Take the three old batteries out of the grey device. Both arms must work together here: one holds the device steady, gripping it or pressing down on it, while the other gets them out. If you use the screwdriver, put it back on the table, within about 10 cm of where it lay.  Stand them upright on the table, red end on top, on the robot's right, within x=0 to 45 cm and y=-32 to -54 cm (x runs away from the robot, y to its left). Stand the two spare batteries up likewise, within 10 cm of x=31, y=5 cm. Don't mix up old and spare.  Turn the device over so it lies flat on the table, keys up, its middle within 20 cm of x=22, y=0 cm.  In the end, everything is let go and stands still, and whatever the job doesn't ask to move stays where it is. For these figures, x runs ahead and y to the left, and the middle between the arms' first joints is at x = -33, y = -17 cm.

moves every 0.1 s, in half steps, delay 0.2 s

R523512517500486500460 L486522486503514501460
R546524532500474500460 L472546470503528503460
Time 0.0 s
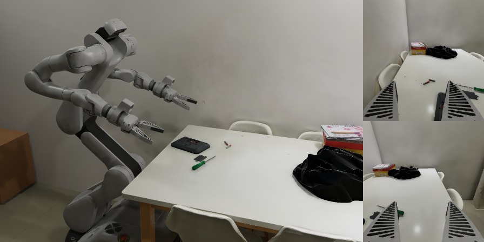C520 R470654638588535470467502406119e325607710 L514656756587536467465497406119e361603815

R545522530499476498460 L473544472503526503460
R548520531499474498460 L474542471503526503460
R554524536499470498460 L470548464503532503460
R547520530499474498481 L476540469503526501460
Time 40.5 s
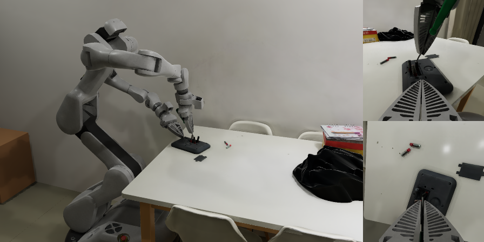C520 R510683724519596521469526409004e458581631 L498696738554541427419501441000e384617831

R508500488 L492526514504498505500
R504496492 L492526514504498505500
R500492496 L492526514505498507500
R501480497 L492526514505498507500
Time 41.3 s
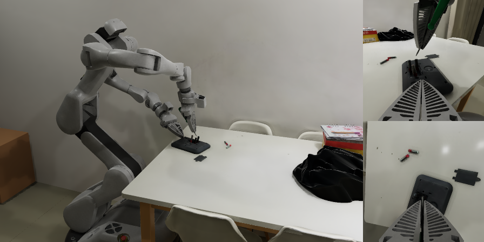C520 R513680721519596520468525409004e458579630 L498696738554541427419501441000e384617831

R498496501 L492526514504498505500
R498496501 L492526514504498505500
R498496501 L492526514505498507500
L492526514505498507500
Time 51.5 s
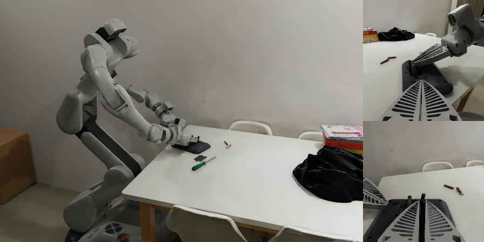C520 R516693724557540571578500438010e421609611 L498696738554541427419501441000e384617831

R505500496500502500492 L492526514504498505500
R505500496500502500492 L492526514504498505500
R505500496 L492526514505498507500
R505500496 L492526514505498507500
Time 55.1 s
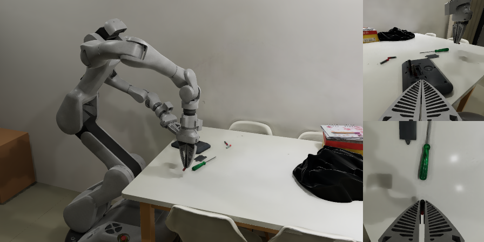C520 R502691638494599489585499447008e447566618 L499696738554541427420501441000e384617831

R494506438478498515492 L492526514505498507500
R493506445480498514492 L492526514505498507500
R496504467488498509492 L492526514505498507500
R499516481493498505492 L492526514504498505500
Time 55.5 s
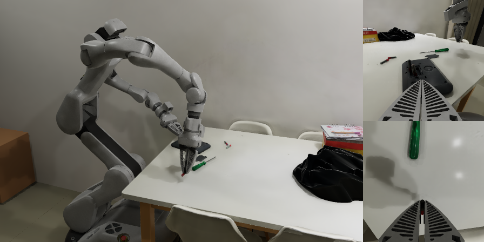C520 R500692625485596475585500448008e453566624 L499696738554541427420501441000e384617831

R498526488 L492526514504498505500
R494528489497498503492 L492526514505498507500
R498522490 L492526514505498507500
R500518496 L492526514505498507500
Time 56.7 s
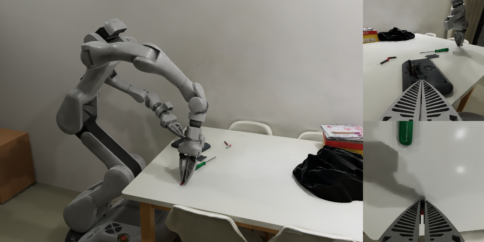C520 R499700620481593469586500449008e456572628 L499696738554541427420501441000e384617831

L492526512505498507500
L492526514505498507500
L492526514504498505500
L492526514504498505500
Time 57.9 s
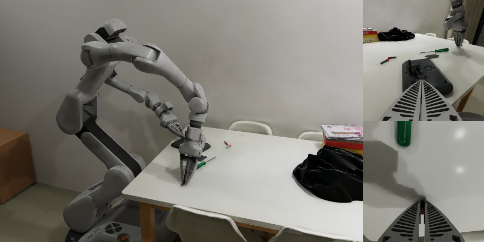C520 R500701620482593469586500449015e457572629 L499696738554541427420501441000e384617831

L492526514505498507500
L492526514504498505500
L492526514504498505500
L492526514505498507500
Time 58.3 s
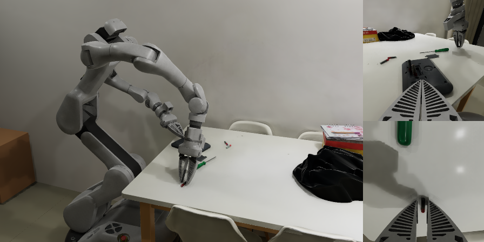C520 R499701620481593469586500449023e457573628 L499696738554541427420501441000e384617831

L492526514505498507500
R500498500514500493500 L492526514505498507500
R499496498528500483500 L492526514504498505500
R500494494535502479500 L492526514504498505500
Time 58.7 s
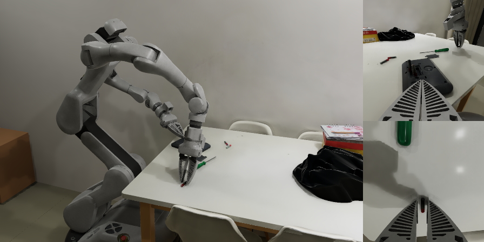C520 R500701620482594470586500449023e455572627 L499696738554541427420501441000e384617831

R497494492535502479500 L492526514505498507500
R499496492535502479500 L492526512505498507500
R500498494537502478500 L492526514505498507500
R498496494537502478500 L492526514505498507500
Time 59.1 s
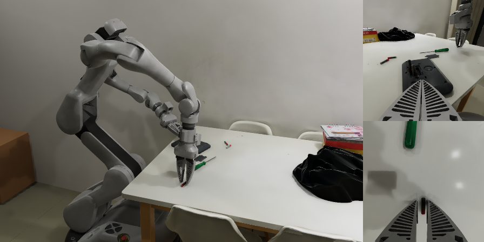C520 R500701620495600492586500449023e439568612 L499696738554541427420501441000e384617831

R494496496537502478500 L492526514504498505500
R494496496535502481500e403542468 L492526514504498505500
R495496491535502481500e413550477 L492526514505498507500
R488502492535502481500 L492526512505498507500
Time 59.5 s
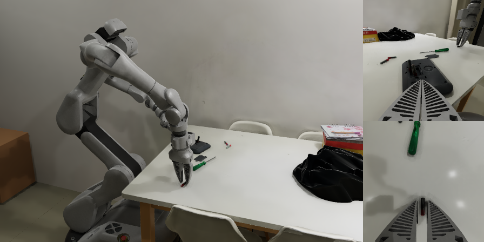C520 R500700620511598517586499449023e420570602 L499696738554541427420501441000e384617831

R488504492535502481500 L492526514505498507500
R490506491535502481500 L492526514504498505500
R486510492535502481500 L492526514504498505500
R482516492530500483500 L492526514505498507500
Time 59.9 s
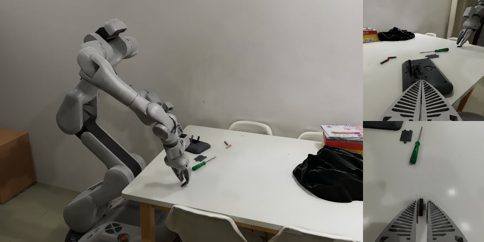C520 R501698619525588540586499449023e407580600 L499696738554541427420501441000e384617831

R480520492525500487500 L492526514505498507500
R482522496515498494500 L492526514505498507500
R480524499 L492526514504498505500
R488512502 L492526514504498505500
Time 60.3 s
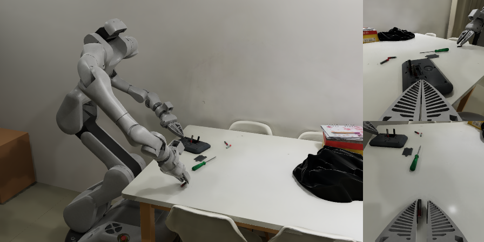C520 R500698618536575556585499448023e405590601 L499696738554541427420501441000e384617831

R494504502 L492526514505498507500
R496502501 L492526512505498507500
R496502501 L492526512505498507500
R496502501 L492526514505498507500
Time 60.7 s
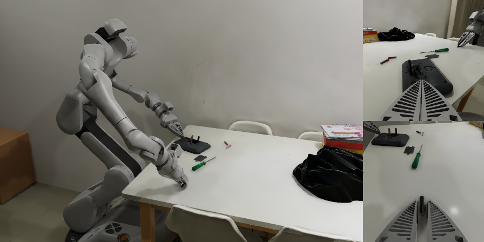C520 R499700618535574557586499448023e406592601 L499696738554541427420501441000e384617831

L492526514504498505500
L492526514504498505500
L492526514505498507500
L492526514505498507500
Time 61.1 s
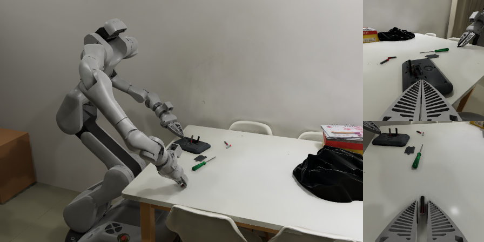C520 R499701618535574557586500449023e406592601 L499696738554541427420501441000e384617831

L492526514505498507500
L492526514504498505500
L492526514504498505500
R500500500498500501477 L492526514505498507500
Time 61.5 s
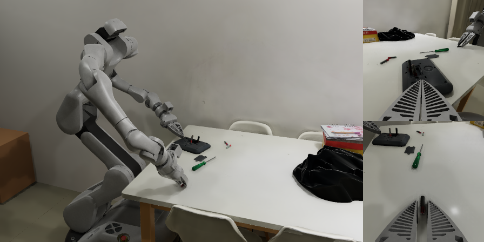C520 R499701618535574557586500449023e406592601 L499696738554541427420501441000e384617831

R500500500498500501477 L492526514505498507500
R499500498500502500492 L492526514505498507500
R499502498500502500492 L492526514505498507500
R499502498500500500493 L492526514505498507500
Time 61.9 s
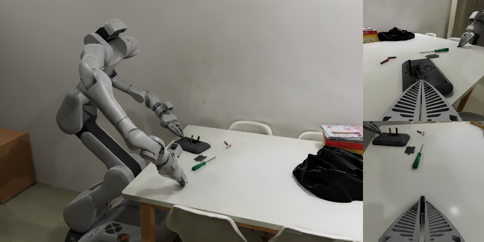C520 R499700618535574557586499449008e406592601 L499696738554541427420501441000e384617831

L492526514504498505500
L492526514504498505500
R499480503496500501493 L492526514504498505500
R498462501491498503493 L492526512505498507500
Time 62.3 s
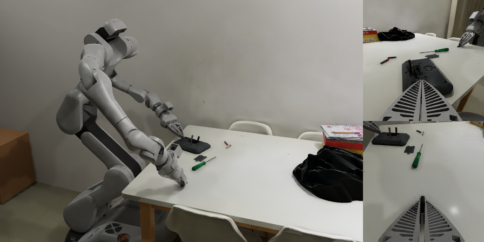C520 R499701618535574557586499448008e405591601 L499696738554541427420501441000e384617831

R511440494479496506493 L492526512505498507500
R517432489470494507493 L492526514505498507500
R531438486466492506493 L492526514505498507500
R534454483462492508493 L492526514504498505500
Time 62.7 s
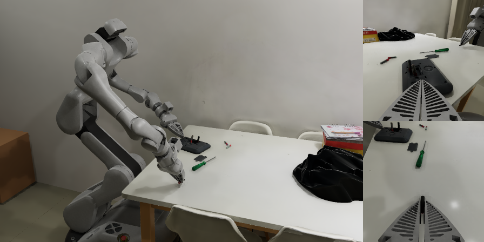C520 R496695618529582550587499451008e403584600 L499696738554541427420501441000e384617831

R532474482461492510493 L492526514504498505500
R532482482463490509493 L492526514505498507500
R529492481463490509493 L492526514505498507500
R528498479462490512493 L492526514505498507500
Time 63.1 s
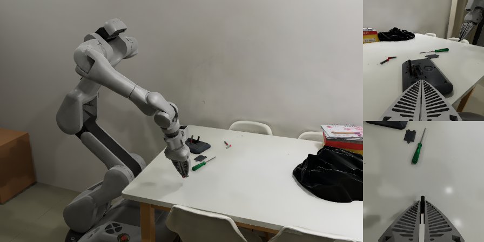C520 R501689615520593529590494456008e407573599 L499696738554541427420501441000e384617831

R528500479462490512493 L492526514504498505500
R531498480462490512493e579484524 L492526514504498505500
R530500483462490512493e582490532 L492526514505498507500
R518508485462490514493 L492526514505498507500
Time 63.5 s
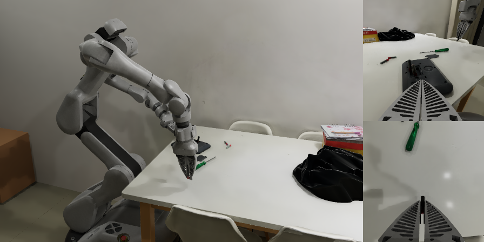C520 R506688610512599505593491464008e421567603 L499696738554541427420501441000e384617831

R522506483462490514493 L492526514505498507500
R530502483462490512493 L492526514505498507500
R528502483462490514493 L492526514505498507500
R528504483462490514493 L492526514504498505500
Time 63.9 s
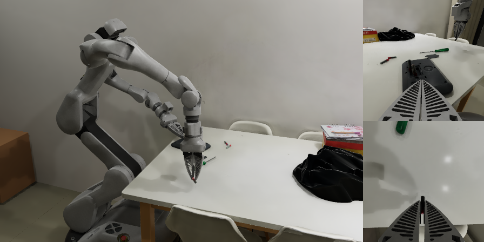C520 R511689606503598480595491472008e437565610 L499696738554541427420501441000e384617831

R527504481462490514493 L492526514504498505500
R526506484462490514493 L492526514504498505500
R527504486462490512493 L492526514505498507500
R527504488462490512493 L492526514505498507500
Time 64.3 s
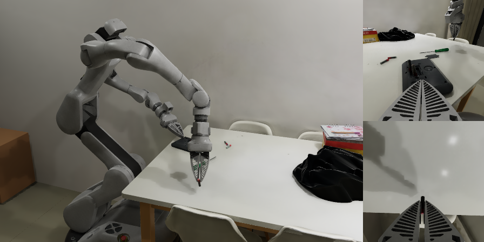C520 R515689601496589455598494479008e452569623 L499696738554541427420501441000e384617831

R527508488462490514493 L492526514505498507500
R529512491464490513493 L492526512505498507500
R520512503479492508493 L492526514505498507500
R510520511491494503493 L492526514504498505500
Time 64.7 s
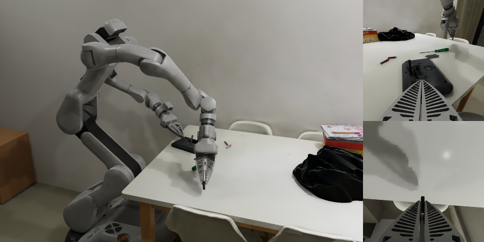C520 R520689596492573433599498486008e462578638 L499696738554541427420501441000e384617831

R506520500494498502493 L492526514504498505500
R503522501 L492526514505498507500
R503518501496498501493 L492526514505498507500
R503514501 L492526514505498507500
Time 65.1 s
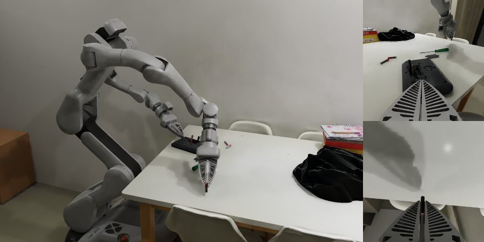C520 R522693596492568427599500489008e464587646 L499696738554541427420501441000e384617831

R501512502 L492526514504498505500
R501512502 L492526514504498505500
R500508500 L492526514505498507500
R500506500 L492526514505498507500
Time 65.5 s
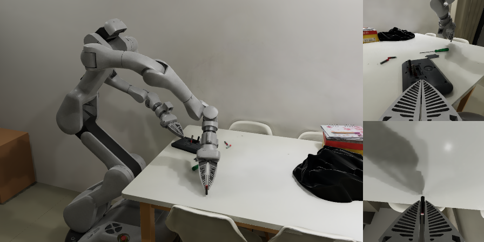C520 R522695597492567426599500490008e464590647 L499696738554541427420501441000e384617831

R502504499 L492526514505498507500
R504504499 L492526514505498507500
R504506500 L492526514504498505500
R503504501 L492526514504498505500
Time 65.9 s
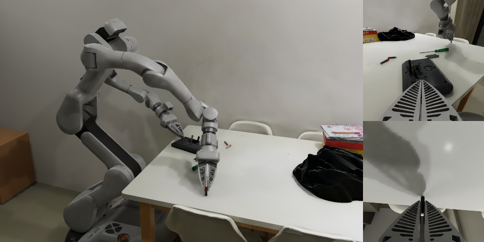C520 R522696597492567426599500489008e464592648 L499696738554541427420501441000e384617831

L492526514505498507500
L492526514505498507500
L492526514505498507500
L492526514504498505500
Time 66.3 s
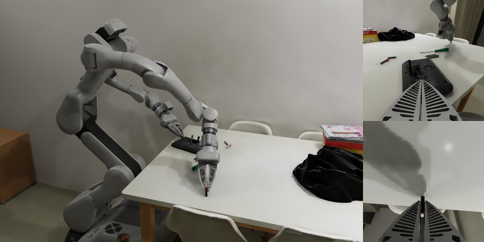C520 R522697597492567426599500489008e464592648 L499696738554541427420501441000e384617831

L492526514504498505500
L492526514505498507500
L492526514505498507500
L492526514505498507500
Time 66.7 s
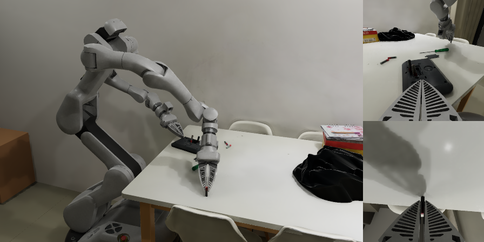C520 R522697597492567426599500490008e464593648 L499696738554541427420501441000e384617831

L492526514505498507500
L492526514505498507500
R500500500500500500519 L492526514504498505500
R500500500500500500519 L492526514504498505500
R500500500500500500516 L492526514504498505500
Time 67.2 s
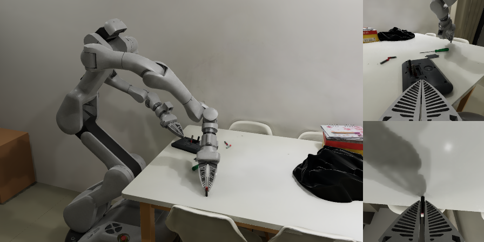C520 R522697597492567426599500490008e464593648 L499696738554541427420501441000e384617831

L492526514505498507500
L492526514505498507500
L492526514505498507500
L492526512505498507500
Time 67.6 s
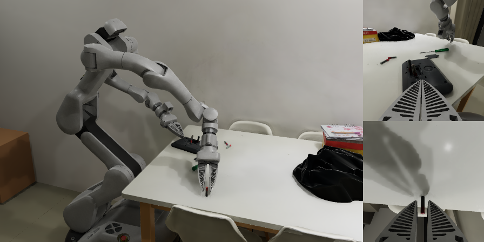C520 R523697597492567426599500490025e464593648 L499696738554541427420501441000e384617831

L492526514505498507500
L492526514504498505500
R502488510 L492526514504498505500
R502474518 L492526514504498505500
R505458526 L492526514505498507500
R504452528 L492526514505498507500
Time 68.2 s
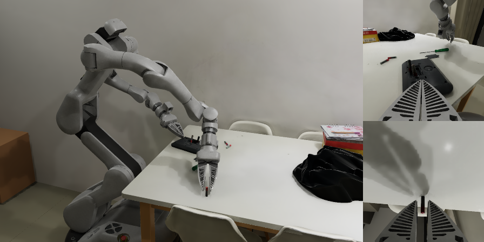C520 R523696598492566426600500490025e464591648 L499696738554541427420501441000e384617831

R502444540508502497500 L492526514505498507500
R500438551513502495500 L492526514505498507500
R498454558523504492500 L492526514505498507500
R495478566530506489500e490424467 L492526514504498505500
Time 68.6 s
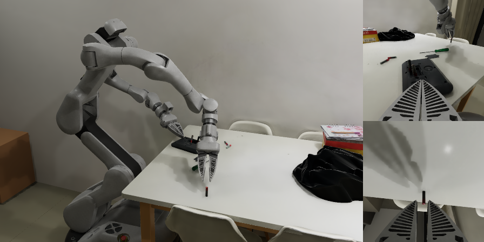C520 R522687605492569428599501490025e466582648 L499696738554541427420501441000e384617831

R493490545523504492500e491448476 L492526514504498505500
R498490546523502492500 L492526514505498507500
R489498564531504491500 L492526514505498507500
R491496546524506491500 L492526514505498507500
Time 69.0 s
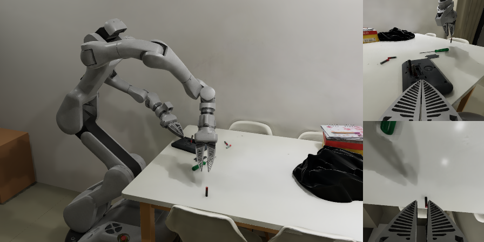C520 R521684617495581441599497487025e464569642 L499696738554541427420501441000e384617831

R491494544524506491500 L492526514505498507500
R489498564531504491500 L492526514505498507500
R490496548523504494500 L492526514504498505500
R490498548525504493500 L492526514504498505500
